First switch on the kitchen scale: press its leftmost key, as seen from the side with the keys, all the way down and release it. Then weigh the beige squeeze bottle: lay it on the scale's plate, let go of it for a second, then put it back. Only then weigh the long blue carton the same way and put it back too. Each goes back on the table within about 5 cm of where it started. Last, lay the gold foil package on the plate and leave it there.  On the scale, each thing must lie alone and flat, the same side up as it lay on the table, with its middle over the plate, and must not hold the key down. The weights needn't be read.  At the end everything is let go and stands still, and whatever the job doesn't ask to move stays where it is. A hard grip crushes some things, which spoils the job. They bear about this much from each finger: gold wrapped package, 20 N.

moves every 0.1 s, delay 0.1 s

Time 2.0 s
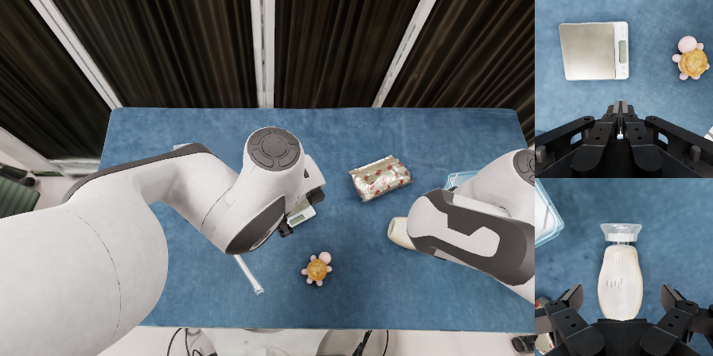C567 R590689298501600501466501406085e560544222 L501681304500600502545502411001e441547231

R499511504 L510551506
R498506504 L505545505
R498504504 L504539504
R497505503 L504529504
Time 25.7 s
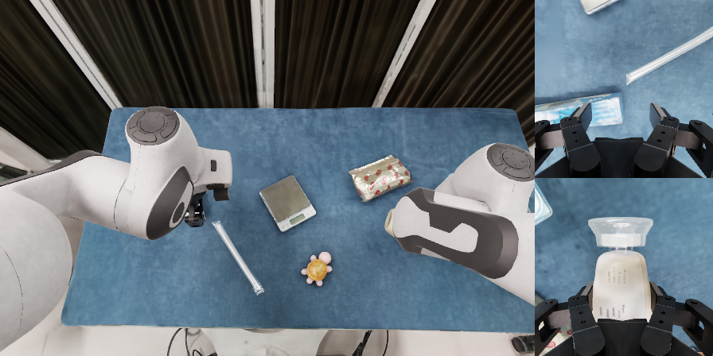C567 R585691298501600497463498407055e560545225 L459679314499600502501502400065e434545224

R513528505503498501490 L483506534497549500500
R507527508502498501490 L483506533497549500500
R505524510502498501490 L483505533497549500500
R503518511502498501490 L483504532497550500500
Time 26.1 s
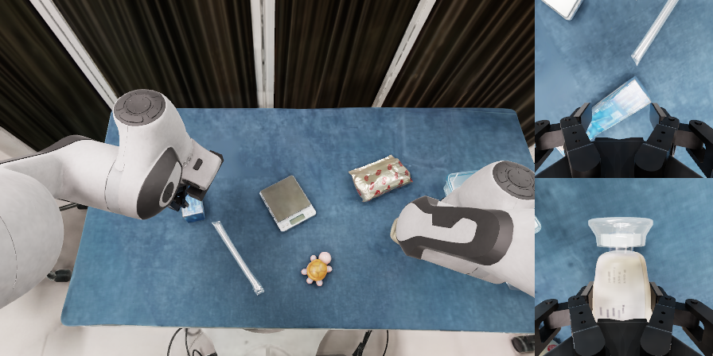C567 R589699296501600498463498407055e562547232 L454679323499600503453502412065e432546230

R503513514503498501490 L482504532497550500500
R503507516503498501490 L483504531496548500500
R503503516503498501490 L484505530496545500500
R504499516503499501490 L487509526497538500500
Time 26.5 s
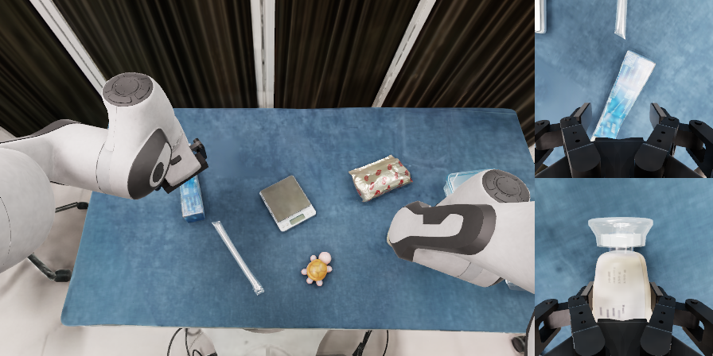C567 R589705295501600497464498407055e562549238 L448680330499600502417501445065e430548236

R504497516504499501490 L490513522497531499500
R504497515504499502490 L495521515497521499500
R504497515503499502490 L499527511497513499500
R504497514503499501490 L501530509498507498500
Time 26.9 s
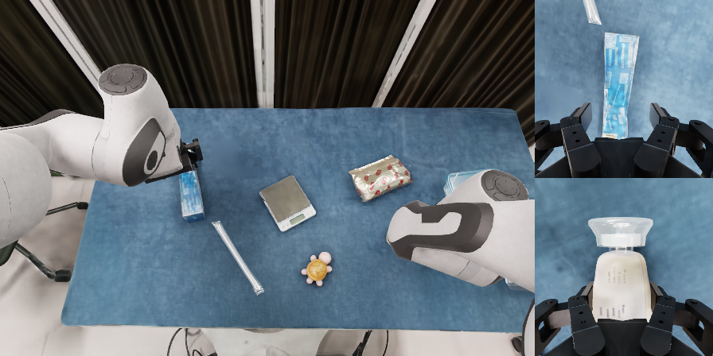C567 R589705296501600498464498407055e562550239 L444683335498600501404499471065e428551241

R505497512 L502532508499505498500
R503498509 L502526508499503498500
R501499504 L500520508499502498500
R500500501500499501530 L500512509
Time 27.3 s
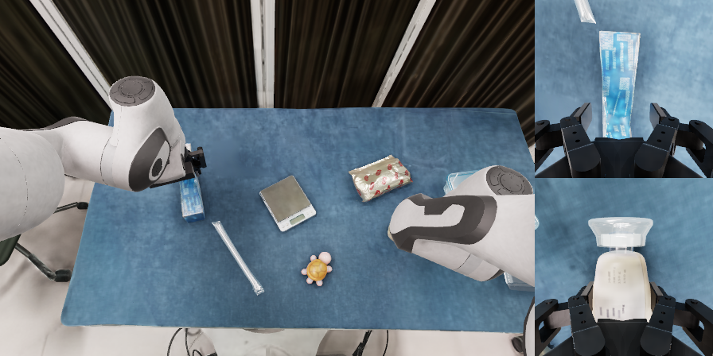C567 R590704299500600500464500407055e563550239 L445691335499600500403499475065e427553246

R500500499500499500530 L499506509
R500500499500500500530 L499502509
R500499499500500500523 L500501509
R499500499500500500511 L500501508
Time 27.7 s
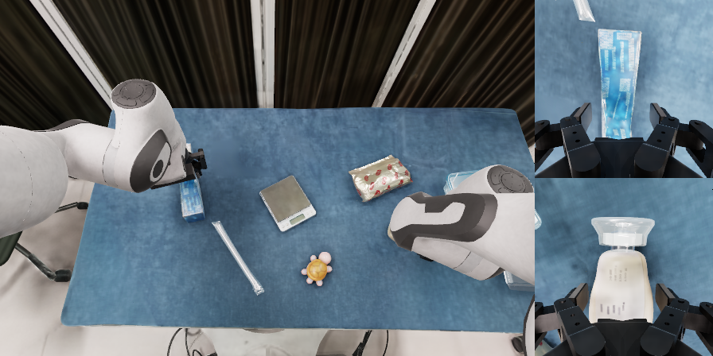C567 R590705299500600500465500406079e563550239 L445693335499600500403499475065e426555248

R499500499 L500502507
R499500498 L500502506
R499500498 L499503504
R499500498 L499503502
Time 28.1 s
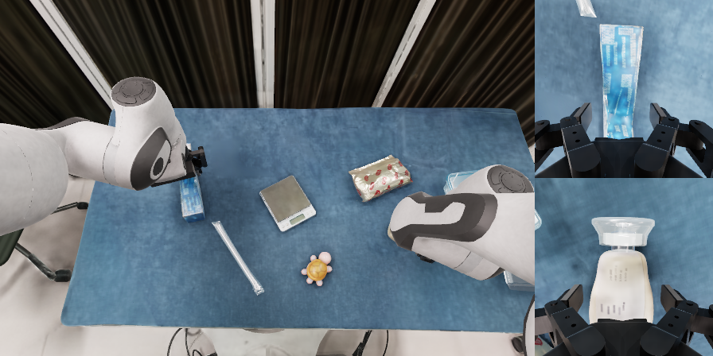C567 R590704299500600500465500406085e563550239 L445693337500600500403500475065e426555249

R499500498
R499500499
R499500498 L501498499
R499500498 L502497499
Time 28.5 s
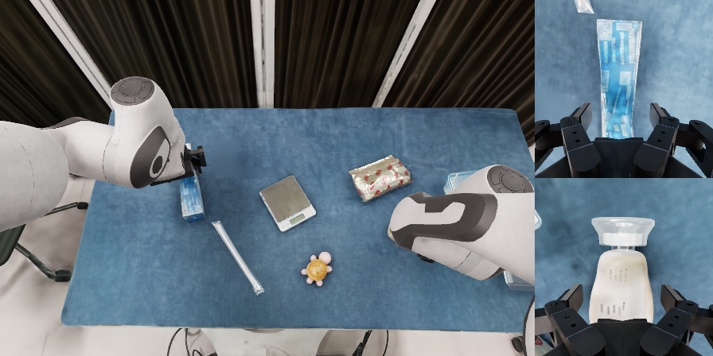C567 R590704299500600500465500406085e563550239 L444694337500600500403500475065e425556250

R499500498 L502497499
R500500499 L501498498
L499498498
L499498498
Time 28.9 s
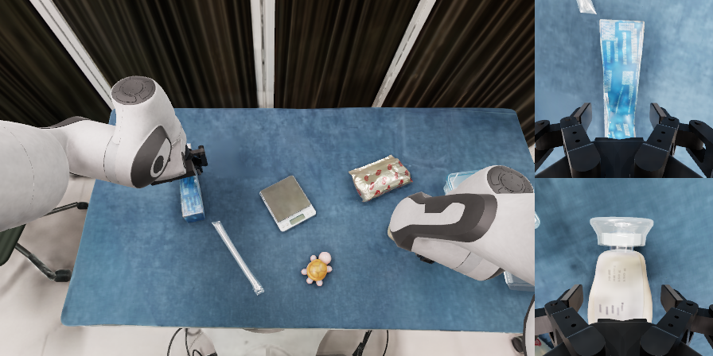C567 R590705299500600500465500406085e563550239 L445693337500600500403500476065e425556250

L499498498
L499498498
L500498499
L500498499
L500498499
L500498499
L500498499
L500498499
L499498499
L499498499
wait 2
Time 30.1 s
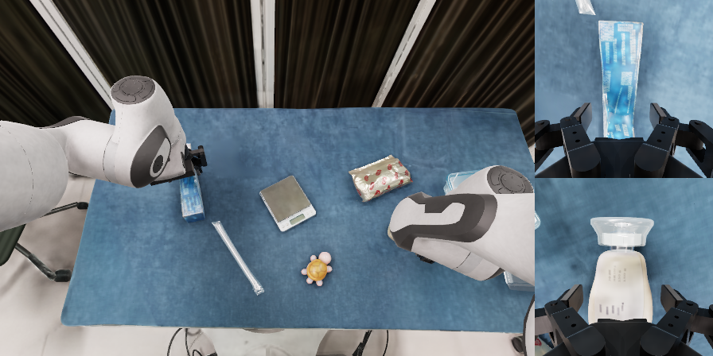C567 R590705299500600500465500406085e563550239 L445693337500600500403500476065e425556250

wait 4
R500493500 L501505499
R500487500 L501509499
R500472499 L502518500
R499458498 L502526502
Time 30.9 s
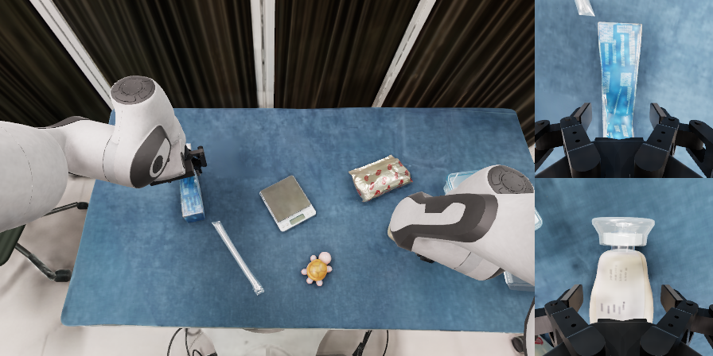C567 R590704299500600501465501406085e563549238 L445693337500600499403500476065e425556250

R499455497 L503528504
R498449497 L503533507
R496447496 L503535508
R496456495 L504532509
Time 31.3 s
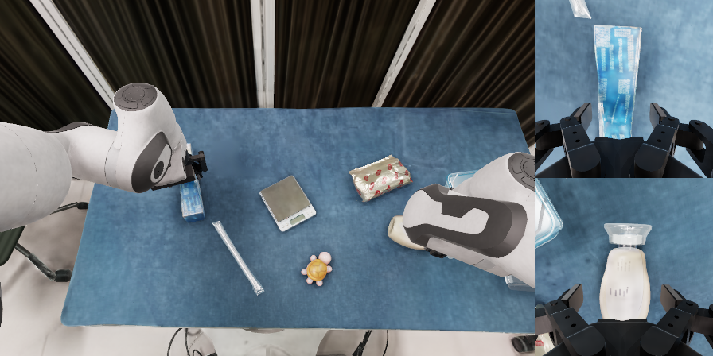C567 R591692300499600501466501406085e561546228 L444697335500600498403500476065e425557252

R496464494 L504528509
R497473494 L504524510
R498484493498502499500 L503518511
R499492494497502499500 L503515512
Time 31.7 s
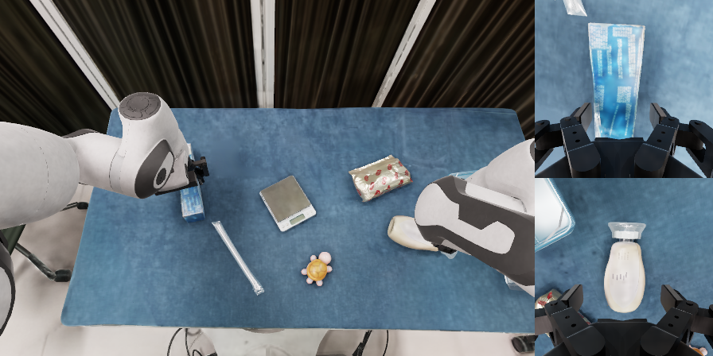C567 R590682300499600502466502406085e560543217 L445703335500600498403500475065e425559255

R500497494497502498500 L503512512
R501499495497502498500 L503512512
R501499496498502498500 L503512512
R501498496498501499500 L503512512
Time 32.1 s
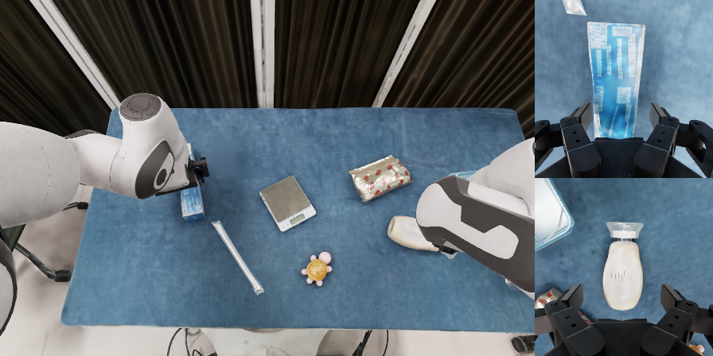C567 R590681300499600502466501406085e559543215 L445703335500600498403500475065e425560255

R500498497 L503511510501501500460
R499498499 L503509507501501500460
R499497500 L502506504500500500460
R499497501 L500502502500500500460
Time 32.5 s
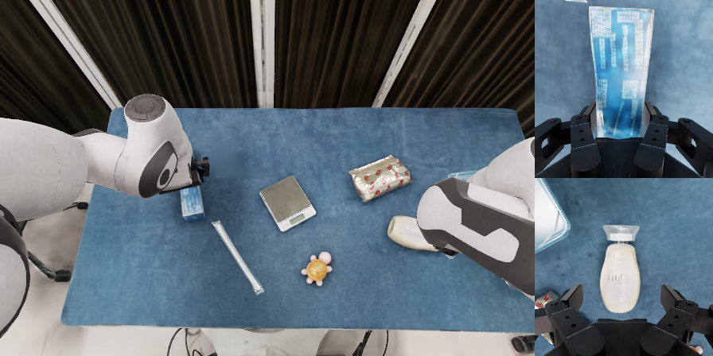C567 R590681299500600500465500406085e559543215 L445706337500600499403500476043e425562258

R500498501 L499499500500500500464
L499499498500500500466
L499499498500500500466
L499499498500500500466
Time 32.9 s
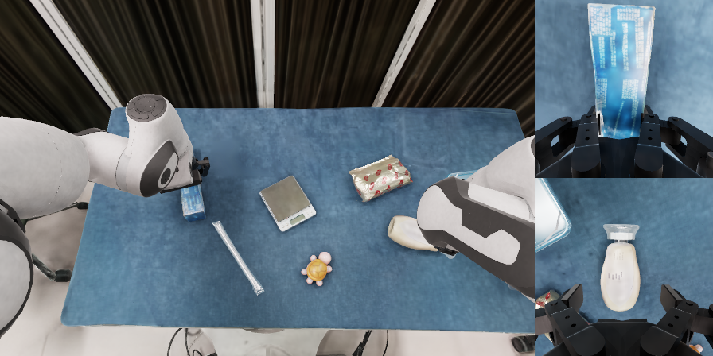C567 R590680299500600500465500406085e559543214 L446706338500600500403500476035e425562258

L499499498
L499499498
L499499498
L499499498
L499499498
L499499498
L499499498
L499499498
L499495498
L499490498
L499479498
L499470498
L500464498
L501462496
L502464494
L503469493
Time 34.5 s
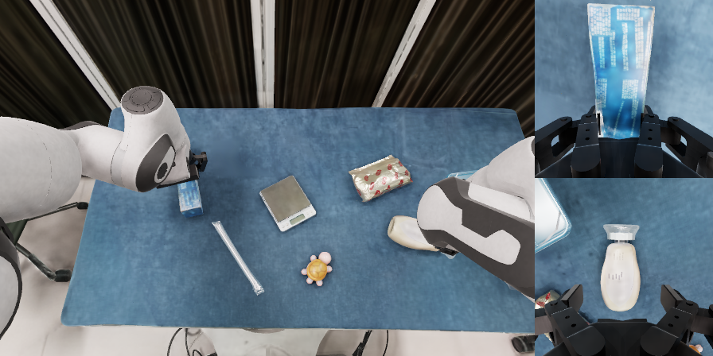C567 R590680299500600500465500406085e559543214 L445700339499600501403499476035e425560255

L504474492
L504478492
L504479492
L504480493498501498490
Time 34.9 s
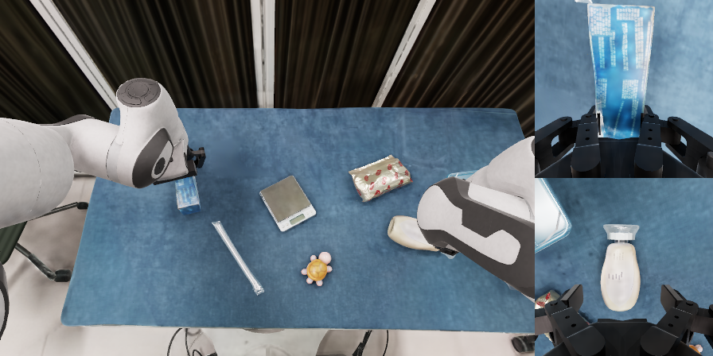C567 R590680299500600500465500406085e559543214 L444695339498600501403498475035e425557252

L504479493
L505481493
L505484493
L505486493498500497490
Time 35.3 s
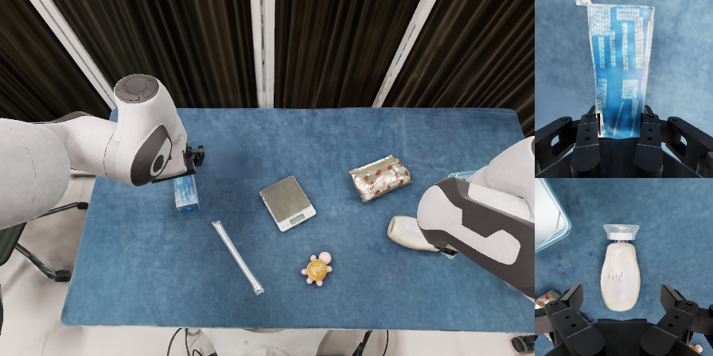C567 R590680299500600500465500406085e559543214 L444693339498600501403498476035e426556250

L505488493498500497490
L504489493498501497490
L505489494
L504489495
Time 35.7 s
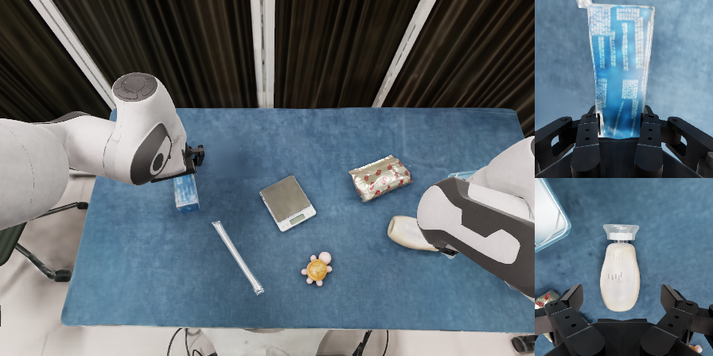C567 R590680299500600500465500406085e559543215 L445692339499600500403499476035e426556250

L502491496
L501495497
hold
hold
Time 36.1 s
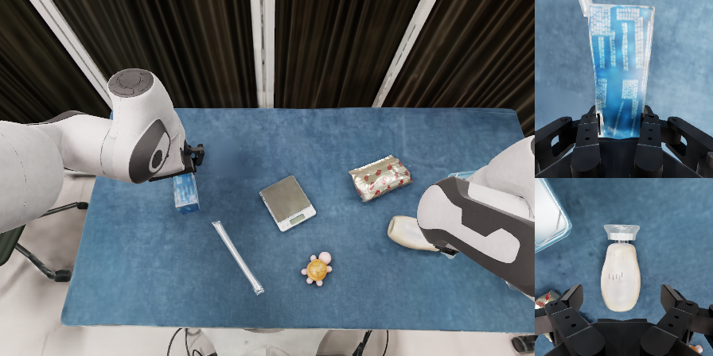C567 R590680299500600500465500406085e559543215 L445689337500600500403500477035e426554247

L500503501
L500503502
L500502503
L501502503
L501502503
L501502503
L501502503
L501502503
L506499502
L511495501
L525492498
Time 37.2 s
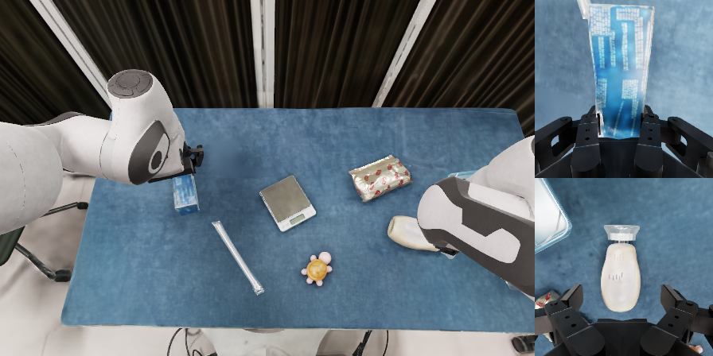C567 R590680299500600500465500406085e559543215 L445689337500600499403500477035e426554247

L537488496
L556490491
L569491487
L580493483
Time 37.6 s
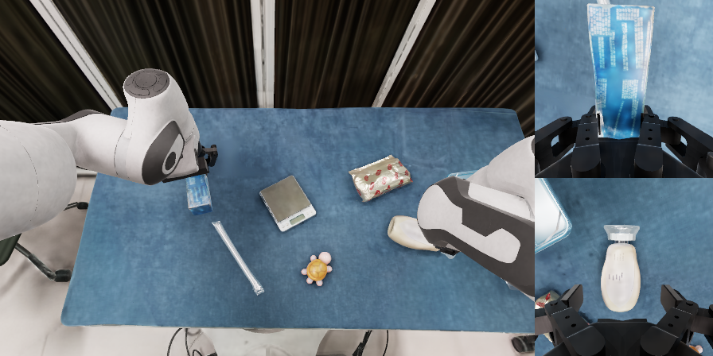C567 R590680299500600500465500406085e559543215 L456688336502600500402502478035e428554247

L585494482500498502490
L585496483500498503490
L583499485500498503490
L574507489500498503490
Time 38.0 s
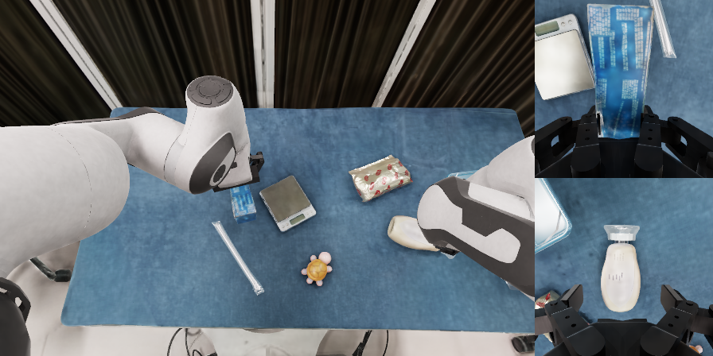C567 R590680299500600500465500406085e559543215 L483686330503600500403503477035e436554247

L566515493500499503490
L551524498500499503490
L539531501500499503490
L523533505500499503490
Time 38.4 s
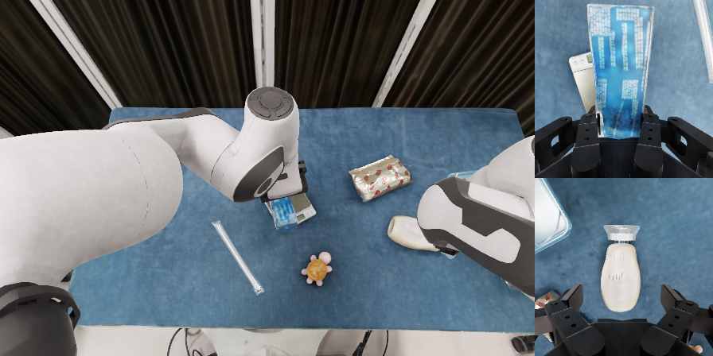C567 R590680299500600500465500406085e559543215 L504688324503600499403503477035e442557249

L511533508501499503490
L503530510502499503490
L500526511503499503490
L500521509503499503490
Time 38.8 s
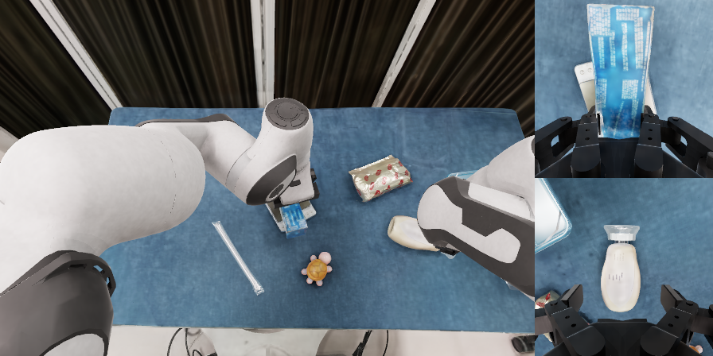C567 R590680299500600500465500406085e559543215 L508696324502600497403502477035e445562255

L501517508504499503490
L502513508504499503490
L502510508504500502490
L502507508503500502490
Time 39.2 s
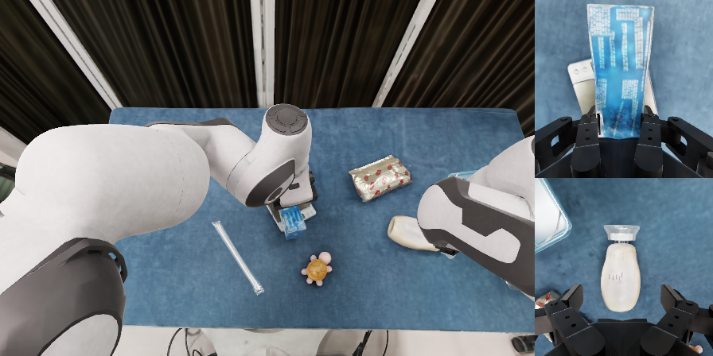C567 R590680299500600500465500406085e559543215 L507700324502600497403501476035e446564257

L501506508503500502490
L501505508503500502490
L500505507503500503490
L500505507503500503490
L501505506503500502490
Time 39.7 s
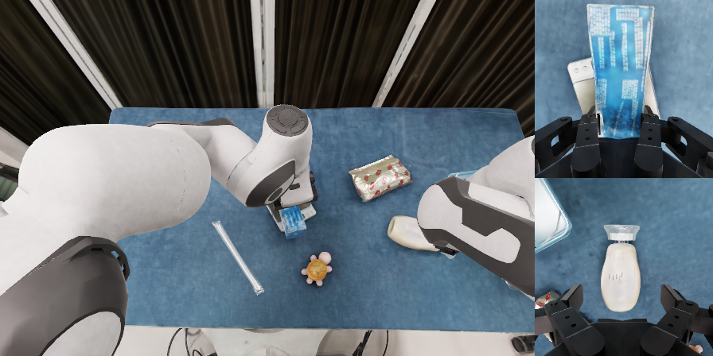C567 R590680299500600500465500406085e559543215 L507700325501600498403501476035e446564258

L502504504
L502503502
L500501501500500500539
L499499500500500500539
